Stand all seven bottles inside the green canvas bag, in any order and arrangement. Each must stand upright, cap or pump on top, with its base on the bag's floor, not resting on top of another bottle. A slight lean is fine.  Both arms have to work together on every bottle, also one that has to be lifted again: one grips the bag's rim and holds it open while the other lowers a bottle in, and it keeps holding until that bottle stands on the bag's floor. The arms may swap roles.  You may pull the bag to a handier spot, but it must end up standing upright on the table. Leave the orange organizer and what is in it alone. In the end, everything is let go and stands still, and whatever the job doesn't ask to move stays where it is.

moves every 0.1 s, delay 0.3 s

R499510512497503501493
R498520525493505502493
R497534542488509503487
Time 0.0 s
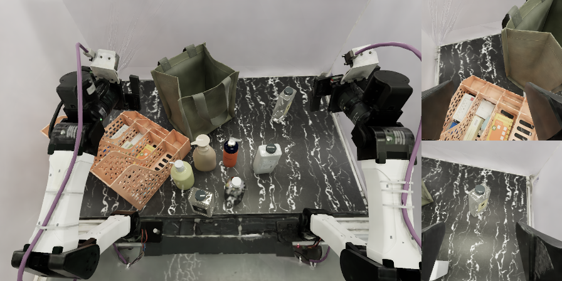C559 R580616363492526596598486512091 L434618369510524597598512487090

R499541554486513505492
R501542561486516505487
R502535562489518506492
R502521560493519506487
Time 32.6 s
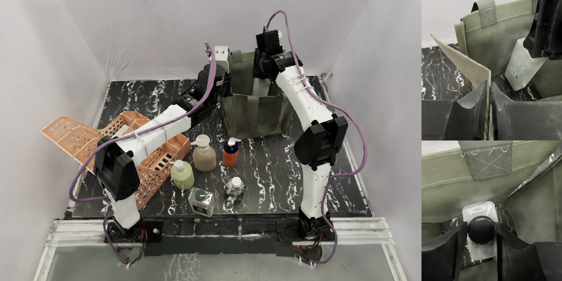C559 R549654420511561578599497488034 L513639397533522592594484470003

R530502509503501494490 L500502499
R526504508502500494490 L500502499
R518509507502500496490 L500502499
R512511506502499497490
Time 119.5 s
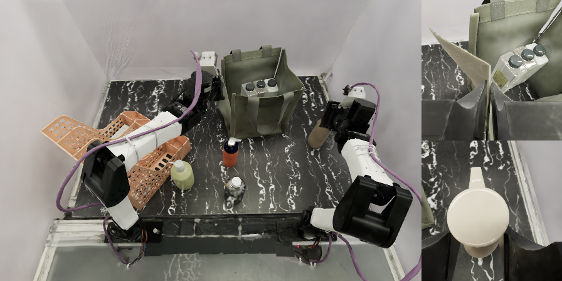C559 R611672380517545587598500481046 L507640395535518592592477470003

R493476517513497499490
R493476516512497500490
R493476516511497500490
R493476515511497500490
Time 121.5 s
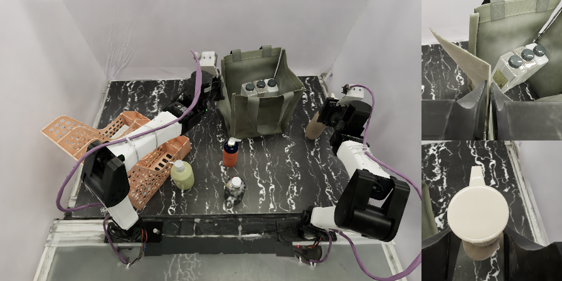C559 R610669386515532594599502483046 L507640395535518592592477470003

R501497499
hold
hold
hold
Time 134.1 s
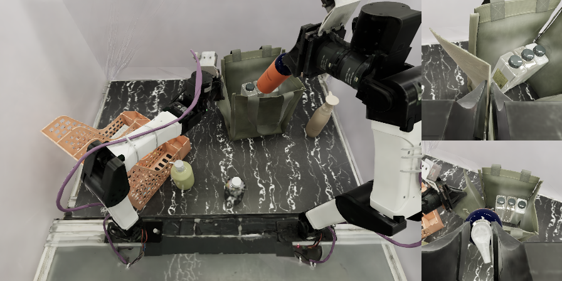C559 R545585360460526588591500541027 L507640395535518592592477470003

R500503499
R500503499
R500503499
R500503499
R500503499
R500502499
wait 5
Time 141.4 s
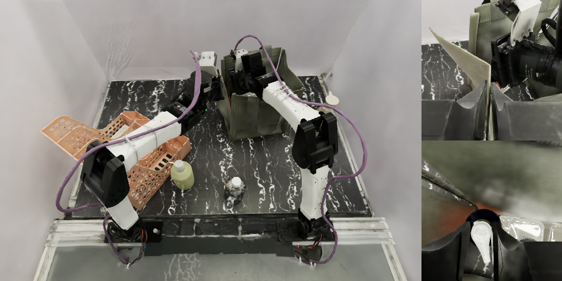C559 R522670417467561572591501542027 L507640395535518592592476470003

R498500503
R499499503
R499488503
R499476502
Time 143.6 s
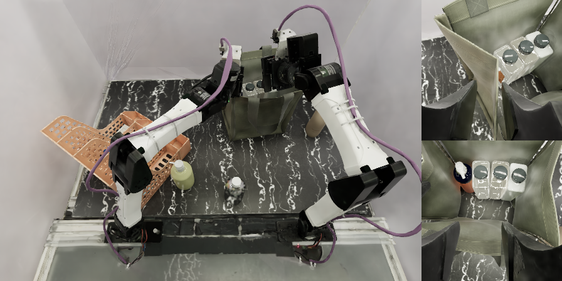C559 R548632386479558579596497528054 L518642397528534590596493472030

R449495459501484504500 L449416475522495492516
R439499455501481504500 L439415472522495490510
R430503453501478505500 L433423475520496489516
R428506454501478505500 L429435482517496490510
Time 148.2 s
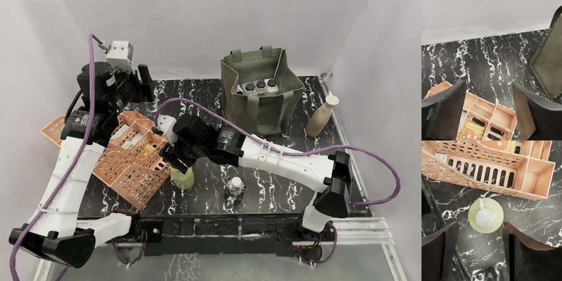C559 R470657329430566529539500592056 L449617374518525595598496482057

R497540503
R496529504
R495521504501501503500
R495514504501501503500
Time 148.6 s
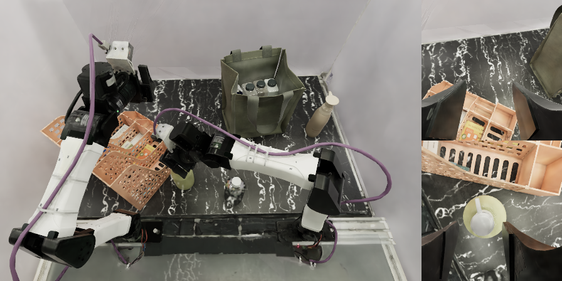C559 R469670330435571527539500592056 L449618373518525595598496483057

R497510503
R498508502
R499508502
R500509501
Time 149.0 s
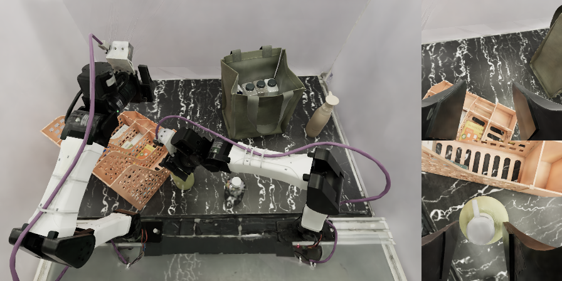C559 R468675330434570528539501592056 L449618373518525595598496483057

R501510501
R501509500
R500505500
R499502501500500500460
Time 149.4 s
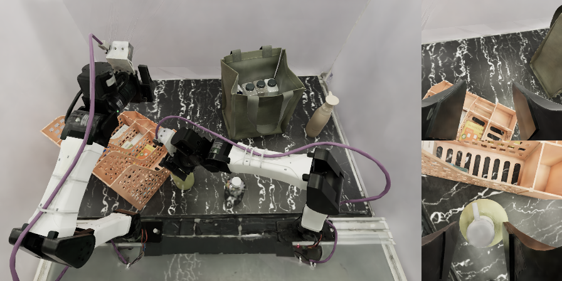C559 R468675330433569528539501592056 L449618373518525595598496483057

R499500501500500500460
R500500501500500500460
R501501500500500499472
R501501500500500499472
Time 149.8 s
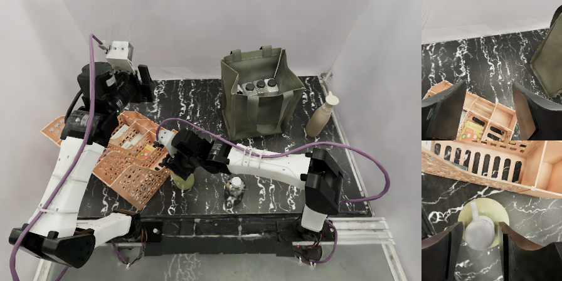C559 R468676330433569528539500592037 L449618373518525595598496483057

R501501500500500499472
R494475502502500505490
R488449505505500511490
R497435506505503511490
R505421506505505511490
R517405508506510514490
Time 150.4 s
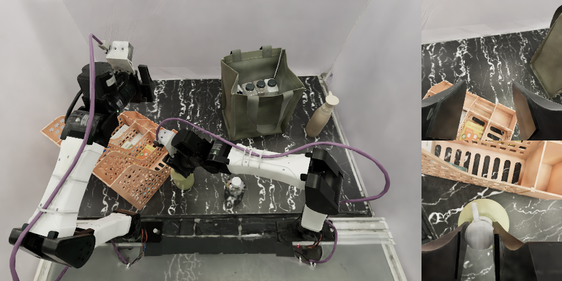C559 R468676330433569528539500592029 L449618373518525595598496483057

R529392510507515516490
R542384512509519519490 L523501506501501499500
R550380514510522520490 L546501512503502499500
R554385515511524520490 L565501519504502498500
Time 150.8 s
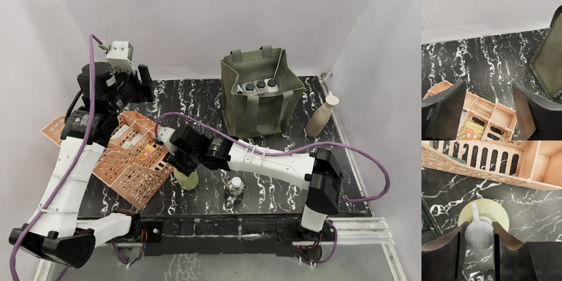C559 R471671330438573529542500591029 L449618373518525595598496483057

R556392515511524518490 L568500526505499498500
R558401515511525517490 L562496529507495497500
R561405514511526516490 L560485529510494495500
R565407515512527516490 L560476528512495494500
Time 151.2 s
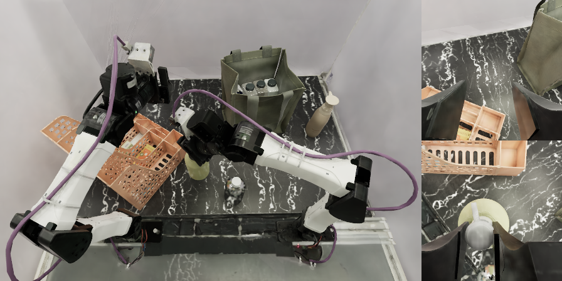C559 R485650332440568542557499582029 L465621375525526593597496475057

R567406516513527516490 L561474529512495493500
R570407517514528517490 L562478530511496493500
R573409518515528516490 L563483530509497493500
R574413519516528515490 L561490533506499494500
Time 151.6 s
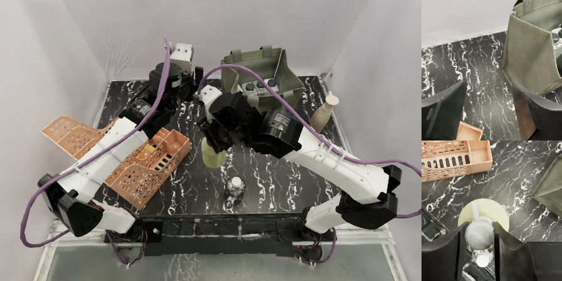C559 R500634335449565556573498568029 L487625382526524593596497474057

R576417520517529514490 L560495535503501495500
R575423524518529513490 L548509531497502497500
R573430528519529511490 L537524525491502500500
R569441535519529509490 L519534513490501501500
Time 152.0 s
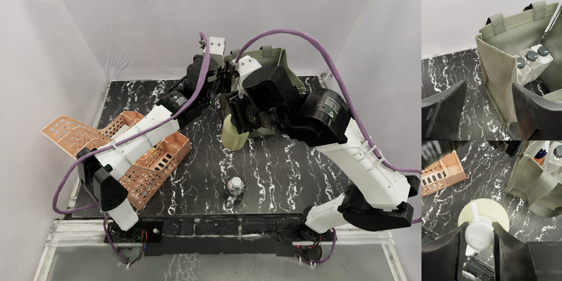C559 R518616341460558571587498550029 L508625390528519594596496472057

R565448539519528507490 L510536505491501501500
R557454539519524506490 L504531500495501501500
R550454536520521505490 L503528499497501500500
R538455528520516505490 L504515500
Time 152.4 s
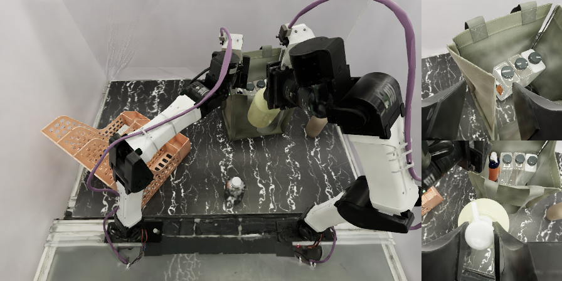C559 R537603348476550584596499528029 L519630398529523593596494472057

R527452523522512506490 L504500500502501497500
R516452516522507506490 L503499499
R510452511521505507490 L502500499
R507455507520504507490
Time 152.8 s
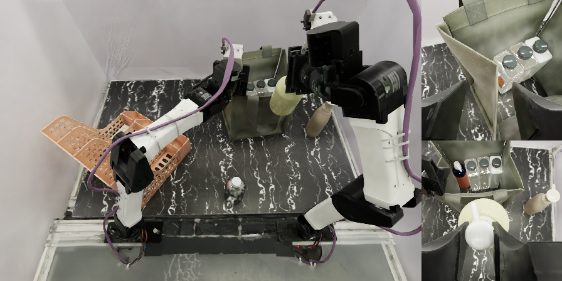C559 R553603360499549587600495505029 L519640398529529591596494472057

R507457505519504506490
R507457505519504506490 L500501498499501500460
R507457505518504506490 L500501498499501501460
R506459504518503507490 L500501498499501501460
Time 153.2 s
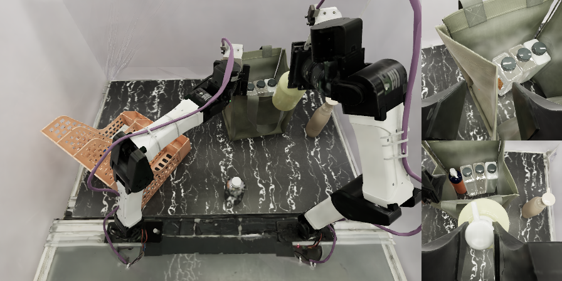C559 R555601362500546589600495502029 L520640399529527592596493472057

R505462503516503507490 L499501499499500501480
R503468503514502506490 L498501499499500501486
R501476503510501505490 L498501500
R498483503507500504490
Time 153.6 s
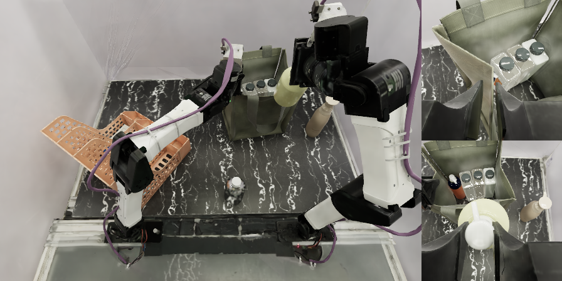C559 R556598363502541591600495500029 L520640398531527591595492470008

R497490503504499503490
R496496502502499502490 L492502498500499497498
R496501502 L485503497500500495498
R497503501 L479504496501500492498
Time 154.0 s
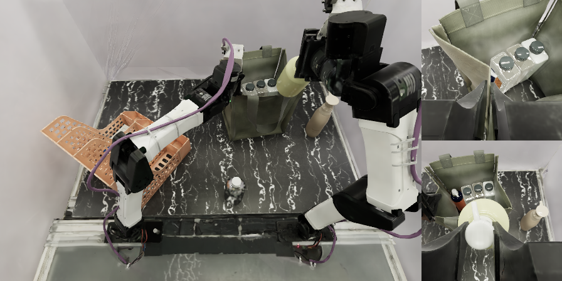C559 R557591363502533594600499498029 L520640398531527591595493470003

R497504501 L478505495501500491498
R497504501 L486505496500500494498
R498504501 L494505498
R498504501 L500504499
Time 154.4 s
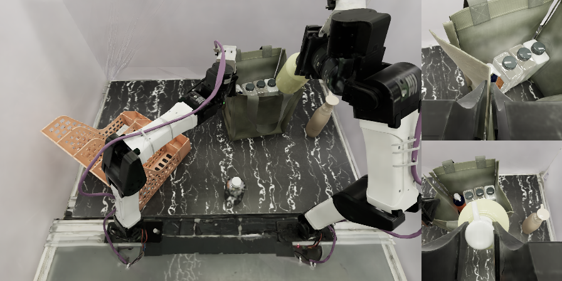C559 R557590363502531595600500498029 L516640397532524592595488470003

R498504500 L500505499
R498504500 L500505499
R498504500 L500505499
R498502500 L500505499
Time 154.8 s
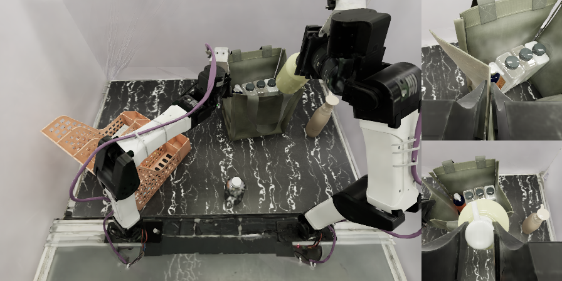C559 R557590363502531595600500498029 L513640397533522592594484470003

L500504499
L500504500
L500504500
L500504500
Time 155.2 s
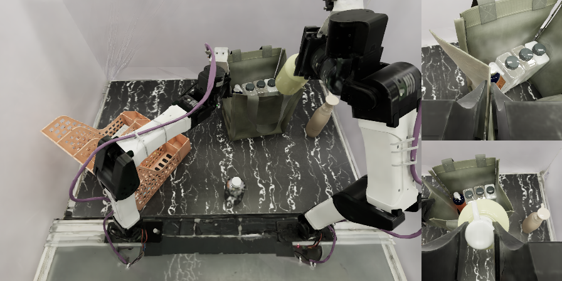C559 R556591364502532595600500498029 L513640397533522592594484470003

L500504500
L500504500
L501504500
L500504500
R494501512501499500490 L500504500
R488501524502498500490 L500504500
R481505542503498500490 L501504500
R475508558503498500490 L500504500
R478518566500499500490 L500503500
R483526566498500500490 L500503500
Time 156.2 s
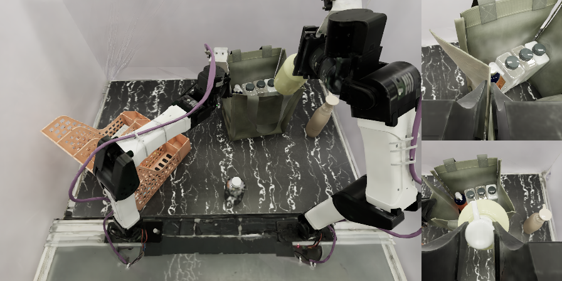C559 R555591365501532595600501499029 L513640397533522592594484470003

R494534555494501500490 L500504500
R502538543491501501490 L500503500
R509544531487501502490 L500503500
R513551525483501502490 L500503500
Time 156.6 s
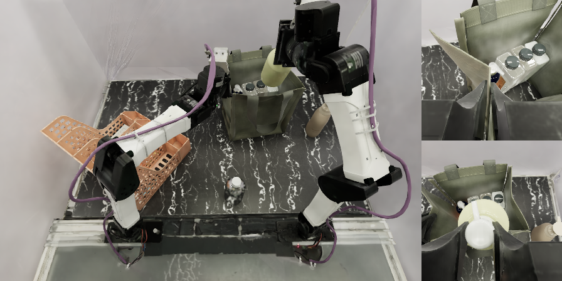C559 R549600384501537593600499499029 L513640397533522592594484470003

R513560519480501502490 L500503500
R512569513478500501490 L500503500
R508575507480499501490 L501503500
R504579504482499501490 L500503500
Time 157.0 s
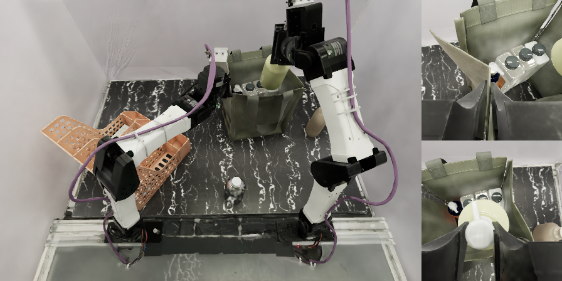C559 R552613395503547588600500496029 L513640397533522592594484470003

R500575502489499502490 L500503500
R499559499498499503490 L500503500
R499542499504499504490 L500503500
R500535498506500503490 L500503500
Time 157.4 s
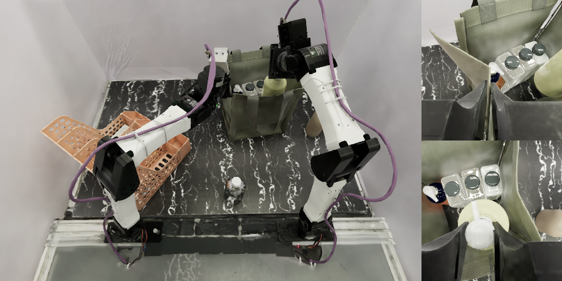C559 R555639399505566575600497496029 L513640397533522592594484470003

R504526501505500502490 L500503500
R507523501504500500490 L500503500
R515515500503500497490 L500503500
R521511499503500495490 L500503500
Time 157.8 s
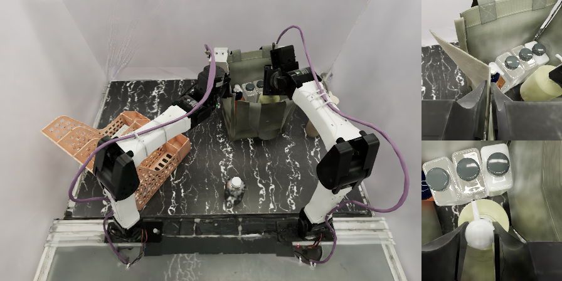C559 R554658400503567574600498497029 L513640397533522592594484470003

R522510498502500494490 L500503500
R521511496501500494490 L500503501
R515510496501500495490 L500503500
R511511497502499496490 L500503500
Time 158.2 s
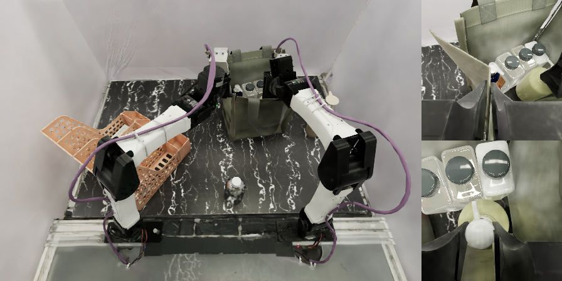C559 R556665402504565575600498496029 L513640397533522592594484470003

R510512497501500497490 L500503500
R510515498 L500503501
R511515498501500499490 L500503500
R511518499500500500490 L500503500
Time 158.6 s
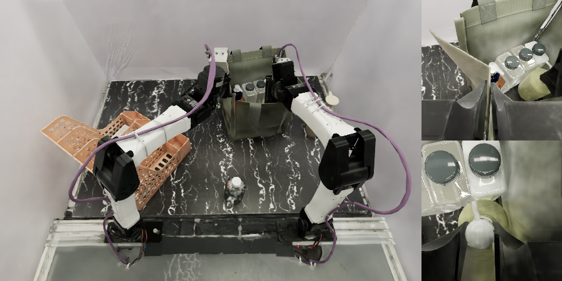C559 R559670403505565576600496497029 L513640397533522592594484470003

R510514498 L500503500
R509508498 L500503500
R507505498 L500503500
R507505497 L500503500
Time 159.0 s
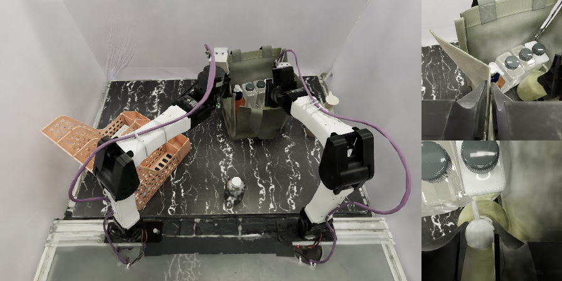C559 R560674403505565576600497496029 L513640397533522592594484470003

R507505497 L500503501
R507505497 L500503500
R507505497 L500503500
R506504496 L500503500
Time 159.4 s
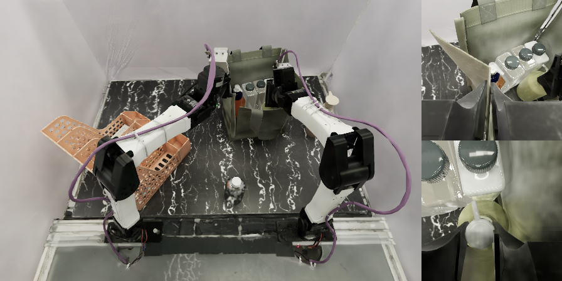C559 R560675403505565576600497496029 L513640397533522592594484470003

R505505496 L500503500
R505504496 L500503500
R505504496 L500503500
R504504496 L500503501
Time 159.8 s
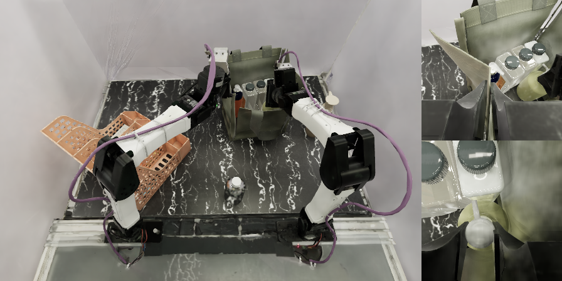C559 R561675404504563577600498497029 L513640397533522592594484470003

R504504497 L500503501
R504504497 L500503500
R504504497 L500503500
R504504497 L500503500
R503504497 L500503500
R503504497 L500503500
R503504497 L500503500
R503504497 L500503501
R503504497 L500503500
R503504497 L500503500
R503503497 L500503500
R503503497 L500503501
R503503497 L500503501
R503503497 L500503500
R502503497 L500503500
R502503497 L500503500
R502503497 L500503500
R502503497 L500503500
R502503497 L500503500
R502503498 L500503501
R502503498499500499514 L500503501
R502503498499500499512 L500503500
R502503498499500499512 L500503500
R496504499 L500503500
R493504499499499503500 L500503501
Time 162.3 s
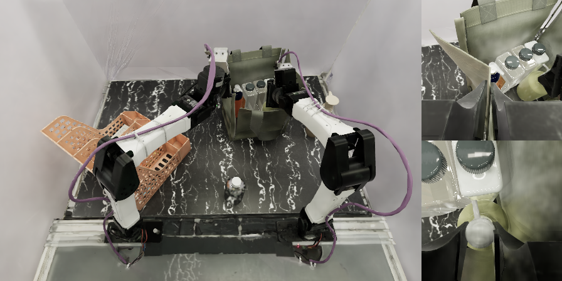C559 R562675403505563577600496497035 L513640397533522592594484470003

R493504499499499503500 L500503500
R493493499499499503500 L500503500
R493482499499499503500 L500503500
R493470498499499503500 L500503500
R493460500500499503500 L500503500
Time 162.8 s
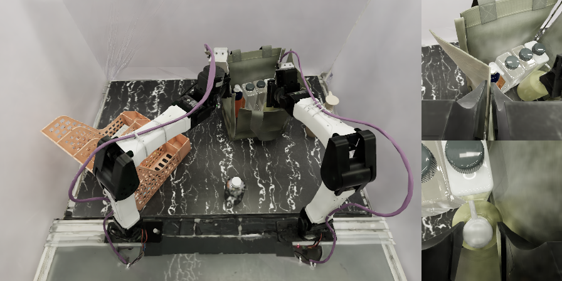C559 R564674403507563577600493496041 L513640397533522592594484470003

R488448503504499505500 L500503500
R484441504507500506500 L500503500
R476433500509500507500 L500503501
R467424495511500508500 L500503501
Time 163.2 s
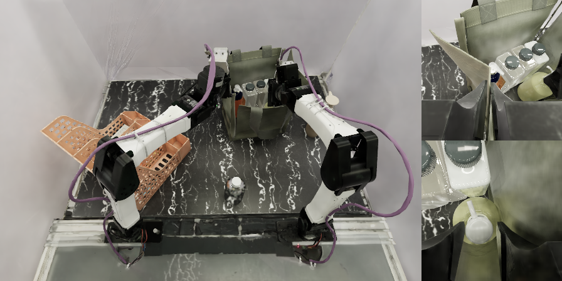C559 R564671401508567574600492496041 L513640397533522592594484470003

R465415488513495509500 L500503500
R465411480513489509500 L500503500
R475419464511487508516 L500503500
R481429452509486507516 L500503501
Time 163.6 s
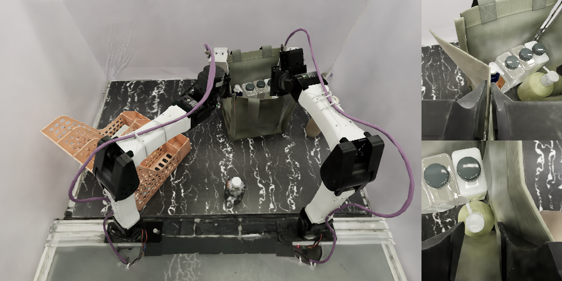C559 R563655401510564576599493493041 L513640397533522592594484470003

R499451446504487506528 L500503500
R515467447501488505518 L500503500
R533488462497489505512 L500503500
R547506476494490504500 L500503500
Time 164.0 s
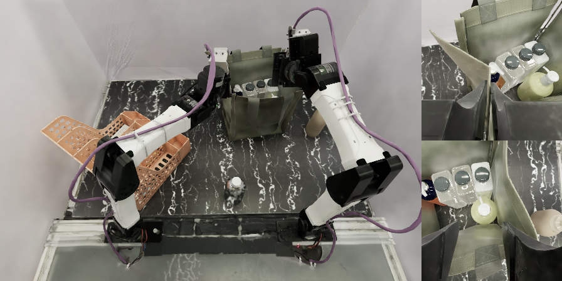C559 R561633391505556582600496497059 L513640397533522592594484470003

R549520491492488503500 L500503500
R545527501491485503500 L500503500
R539529509493484504500 L500503500
R538529518494484504500 L500503500
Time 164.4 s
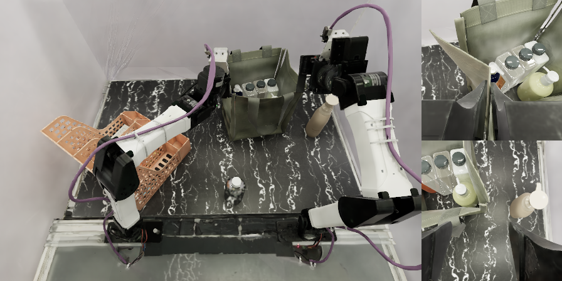C559 R576626378505556582600496496073 L513640397533522592594484470003

R532534530495486505500 L500503500
R527534538496488505500 L500503500
R516525541499489506500 L500503500
R509512542503491505500 L500503500
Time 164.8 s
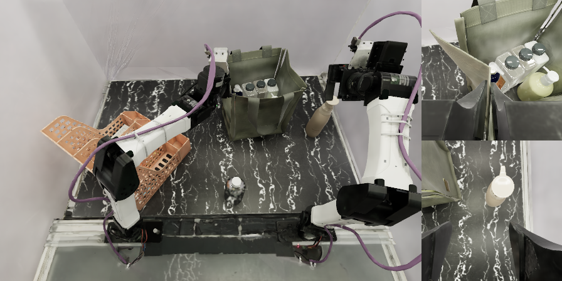C559 R602636376507567574600495495073 L513640397533522592594484470003

R502497539507492504500 L500503500
R498490535509493503500 L500503500
R493487529510493503500 L500503500
R490487525510493504500 L500503500
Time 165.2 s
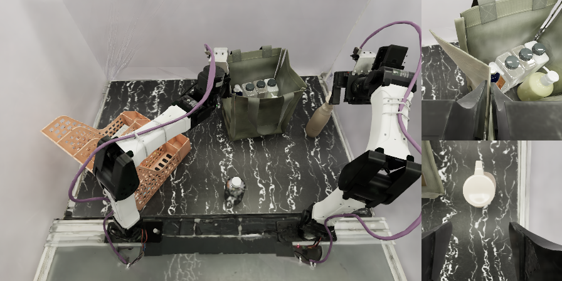C559 R612650382504576565600497497073 L513640397533522592594484470003

R489487523510493504500 L500503500
R489487522510493504500 L500503500
R488487522509493504500 L500503500
R488487522509493504500 L500503500
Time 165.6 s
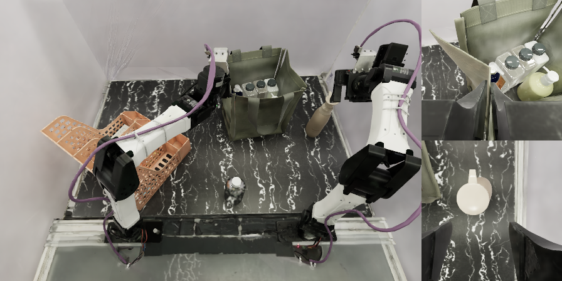C559 R614651384505576565600496497073 L513640397533522592594484470003

R488488520508494504500 L500503500
R489491515507495503500 L500503501
R491495509504496503500 L500503500
R493497504502498502500 L500503500
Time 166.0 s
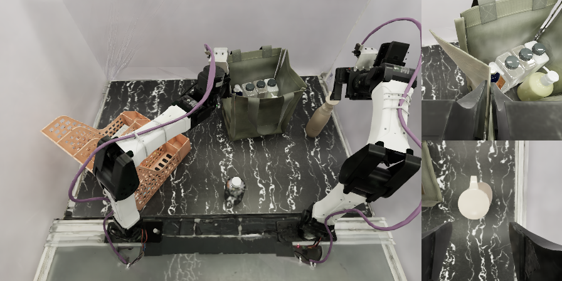C559 R614649387503574568600497499073 L513640397533522592594484470003

R495500501 L500503500
R497501500 L500503500
L500503500
L500503500
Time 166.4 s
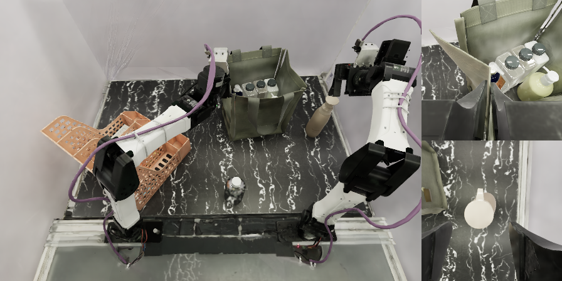C559 R612648390499570571600499502073 L513640397533522592594484470003

R501501498 L500503500
R501501498 L500503500
R501501498 L500503500
R501501498 L500503500
R501501499 L500503500
